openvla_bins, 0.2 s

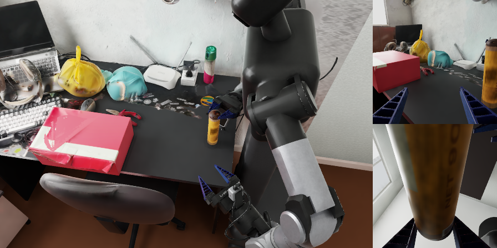R 107 -36 1144, -62 38 -69, 76 51 -39, 44. L 76 168 1045, -59 -74 33, 80 -47 37, 70. Camera 1092, 0 -61 -79

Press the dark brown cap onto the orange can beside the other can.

126 118 131 128 132 133 0 128 128 128 128 128 128 176
